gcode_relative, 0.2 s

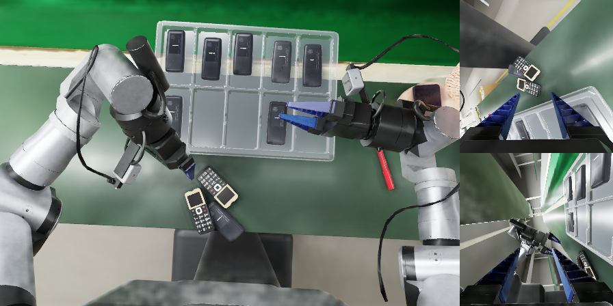R 342 -101 196, 20 98 3, -14 5 -99, 69. L 217 116 98, -54 -23 -81, 45 74 -50, 69. Camera 218 5 854, 5 0 -100, 5 -100 0

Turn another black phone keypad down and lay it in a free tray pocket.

T1 G91 G1 X0.0 Y0.0 Z0.0 A0.0 B0.0 C0.0 S70.4
T2 G91 G1 X-14.0 Y-2.6 Z-2.6 A2.1 B4.4 C7.0 S69.8
